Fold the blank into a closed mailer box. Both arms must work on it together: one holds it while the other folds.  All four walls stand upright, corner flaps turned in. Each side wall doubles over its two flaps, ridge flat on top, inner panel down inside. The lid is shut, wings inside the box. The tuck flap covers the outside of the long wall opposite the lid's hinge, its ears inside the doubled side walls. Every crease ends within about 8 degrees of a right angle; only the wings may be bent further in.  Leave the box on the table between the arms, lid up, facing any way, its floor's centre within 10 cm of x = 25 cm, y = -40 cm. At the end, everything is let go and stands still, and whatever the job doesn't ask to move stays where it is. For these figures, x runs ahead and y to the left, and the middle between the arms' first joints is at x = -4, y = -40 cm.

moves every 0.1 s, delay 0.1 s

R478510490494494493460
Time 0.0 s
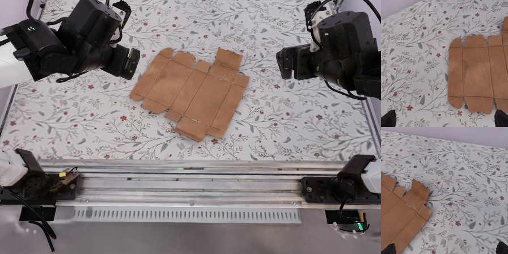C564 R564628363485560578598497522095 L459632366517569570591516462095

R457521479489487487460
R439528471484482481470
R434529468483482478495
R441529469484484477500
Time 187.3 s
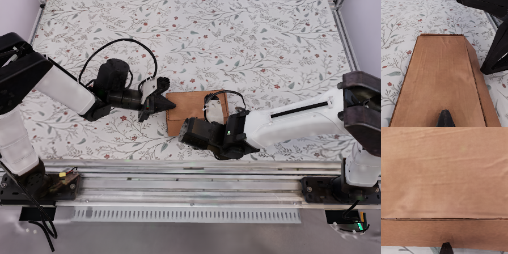C564 R511684337481580557598518508000 L491675352593537507508498400000

R498488503502501503500 L500497503
R498488503502501503500 L500497503
R497488503502501503500 L500497502
R498489503502501503500 L500497502
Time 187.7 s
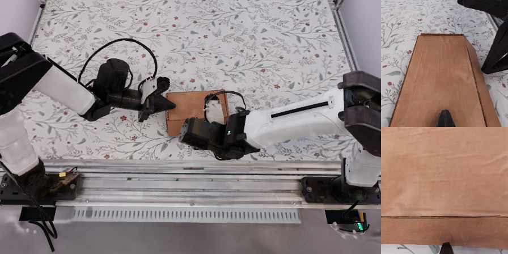C564 R512684336481580556598517508000 L491675352592538507508498400000

R498492503502500502500 L501497502
R499495502 L501497503
R499498502 L501497503
R499499502 L500497503
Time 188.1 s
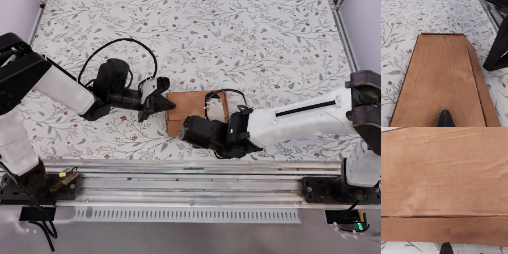C564 R511682336479580557598520508000 L491675352592538507509498400000

R500500502 L501497502
R501499498 L499499502
R502498495 L498501500
R501496496503501500500 L498502501
R502495496505501500500 L499504500
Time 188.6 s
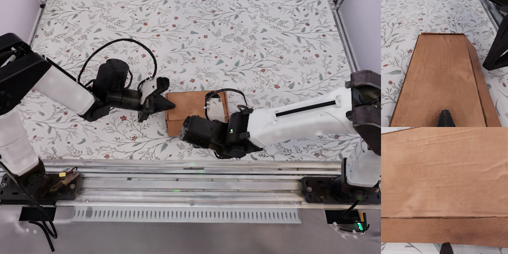C564 R511681337479579557598520508000 L490675352592538508509498400000

R502496499507502500500 L500504499
R503498502509503500500 L500504499
R503501505510503501500 L500504499
R502504507511503501500 L500504500
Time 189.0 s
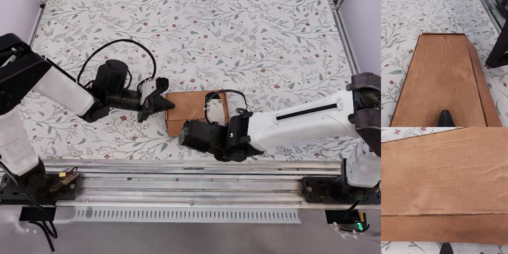C564 R511679337479575562598520509000 L490675352592538508509499400000

R502508507511503501500 L500504500
R500510507511503500500 L500504500
R501513506511503500500 L500504499
R502516505511503498500 L500504499
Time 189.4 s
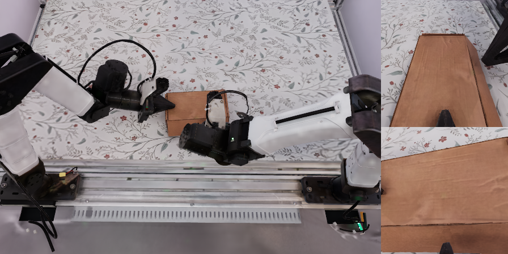C564 R511678339479568570597522508000 L490675352592537509509500400000

R504516504511503498500 L500504499
R503515504511503498500 L499504499
R503513503508502499500 L499504499
R503512502506501498500 L499504499
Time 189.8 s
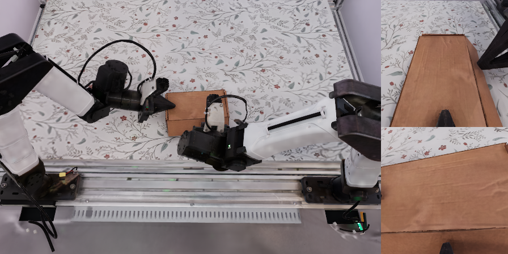C564 R510680340480561577597522508000 L490675352593537509509500400000

R504511500503501498500 L499504499
R503511499502500497500 L499504499
R504512498501500496500 L499504499
R504513498501500496500 L499504499
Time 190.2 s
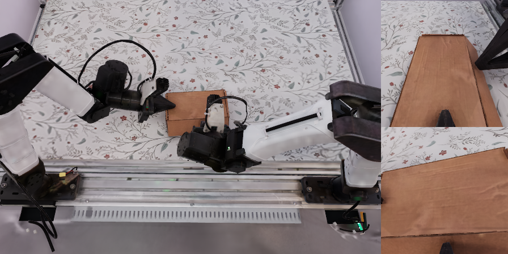C564 R510679341480558579597523508000 L490675352593537508509500400000

R504512498501500496500 L499504499
R504508499 L499504499
R502503500 L499504499
L499504499
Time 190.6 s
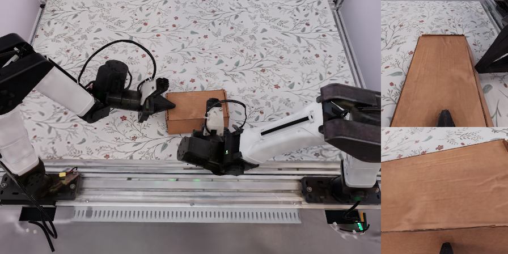C564 R511683340482558579598519508000 L490675352593537508509500400000

L499504499
L499504499
L499504499
R499501502503500501500 L499504499
R499502503505501501500 L499504499
R500503504508501501500 L499504499
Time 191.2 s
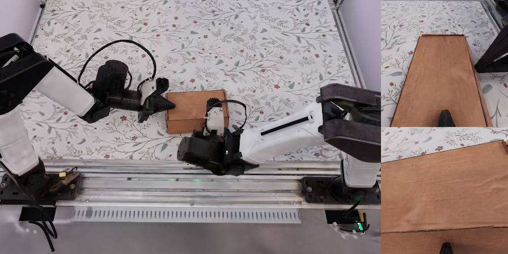C564 R511683341482557580598520508000 L490675352593537508509500400000

R500505504509502500500 L499504499
R501504505510502500500 L499504499
R500503506511502500500 L499504499
R500501507511502500500 L499504499
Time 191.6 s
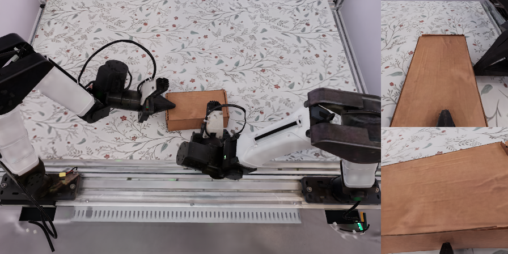C564 R511684342483551585598520507000 L490675352593537508509500400000

R499500506511502501500 L499504499
R499499506510501501500 L499504499
R499499506508501501500 L499504499
R500498506505501500500 L499503499
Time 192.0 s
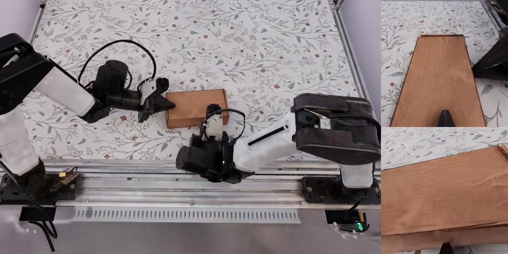C564 R511685343484542589598520508000 L491675353593536509509500400000

R499498506503501500500 L499503499
R500498506 L499503499
R499498505 L499503499
R499498504 L499503498
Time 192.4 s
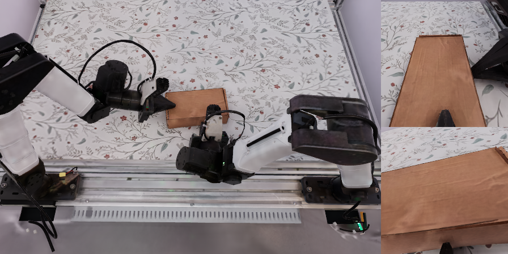C564 R511685344484540590598520508000 L491675353593536509509501400000

R500499503 L499503499
R500499503 L499503498
R500499503 L499503498
R500499503 L499503498
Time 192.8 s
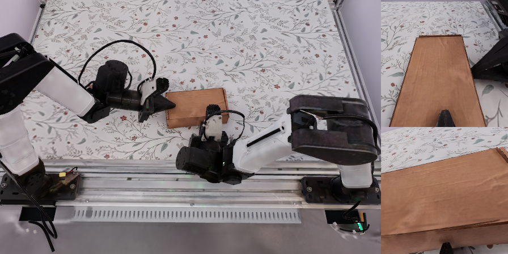C564 R510685344484540590598520509000 L491675353593536509509501400000

R500499503 L499503498
R500499503 L499503498
R501499503 L499503498
R500499502 L499503498
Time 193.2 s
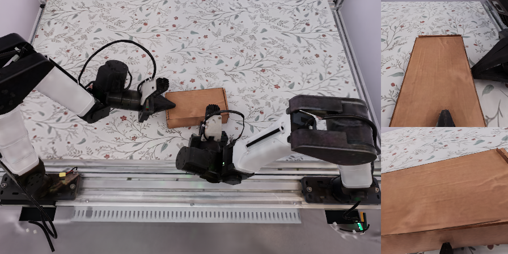C564 R510685344484539591598520509000 L491675353593536509509501400000

R501499502 L499503498
R501500502 L499503498
L499503498
L499503498
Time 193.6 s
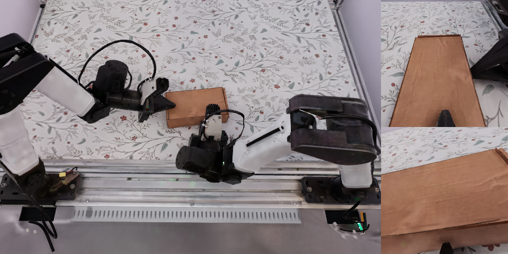C564 R510685344484539591598520509000 L491675353593536509509501400000

L499503498
L499503498
L499503498
R501497493 L499500498
R502495487 L499497498
R518489484501488497500 L499493498
R532483481501476496500 L499489498
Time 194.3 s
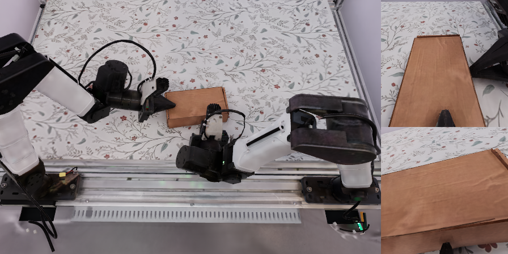C564 R512685344485539591598519508000 L491675353593536509510501400000

R542477479501465495500 L490486499498499506500
R530469480499457499500 L483484502498498510500
R508467486499453503500 L477482503499497513500
R503472491499451502500 L474481504499497514500
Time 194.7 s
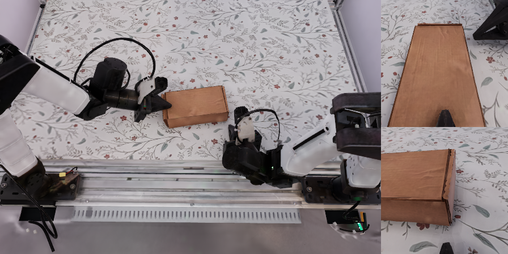C564 R533683341469542585595508531000 L486676352589545510513498401000

R496479495500448500500 L475481504502499508500
R492483495501445499500 L477480504504501502500
R488485493502442499500 L483482505506502496500
R487486489502439499500 L487485503507504493500
